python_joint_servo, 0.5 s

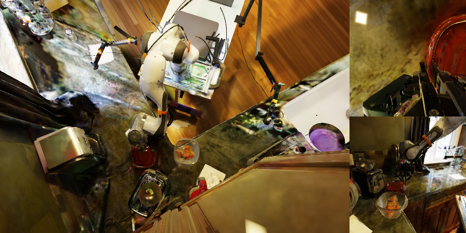R joints -10 16 8 -117 -4 134 72, 587 -26 57, -1 -2 -100, 95 32 -1, 9. Camera 650 207 1396, -21 -8 -97, -34 94 0
arm.servo_j([-0.173, 0.277, 0.141, -2.050, -0.078, 2.332, 1.258])
arm.gripper.move(0.009)

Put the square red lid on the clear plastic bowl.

arm.servo_j([-0.109, 0.063, 0.181, -2.088, -0.018, 2.163, 1.347])
arm.gripper.move(0.000)
